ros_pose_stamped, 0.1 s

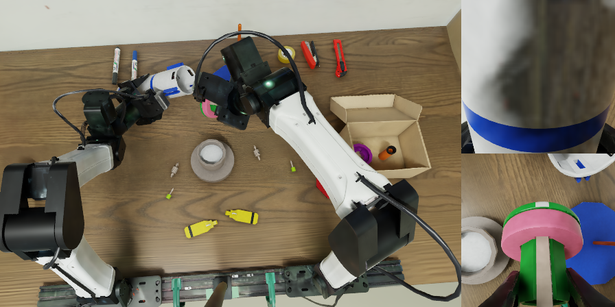R 397 -28 214, 36 37 -85, 91 -36 23, 30. L 504 155 136, 80 -52 -30, -54 -42 -73, 69. Camera 54 -25 835, 34 -2 -94, -7 -100 0
right_pose: {position: {x: 0.3973, y: -0.0277, z: 0.2136}, orientation: {x: -0.779, y: -0.565, z: -0.267, w: 0.046}}
right_gripper: {position: 0.0297}
left_pose: {position: {x: 0.5043, y: 0.1553, z: 0.1361}, orientation: {x: -0.604, y: 0.533, z: -0.586, w: 0.089}}
left_gripper: {position: 0.0689}

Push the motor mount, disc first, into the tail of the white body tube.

right_pose: {position: {x: 0.3974, y: -0.0277, z: 0.2137}, orientation: {x: -0.779, y: -0.565, z: -0.267, w: 0.046}}
right_gripper: {position: 0.0000}
left_pose: {position: {x: 0.4923, y: 0.1444, z: 0.0988}, orientation: {x: -0.574, y: 0.566, z: -0.585, w: 0.092}}
left_gripper: {position: 0.0284}
